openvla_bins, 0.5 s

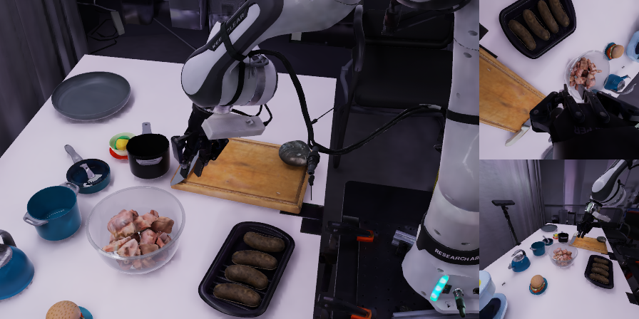R -107 26 1161, -28 83 48, -79 8 -61, 32. Camera 970, 0 -75 -66

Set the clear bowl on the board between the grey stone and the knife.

128 128 128 128 128 128 94
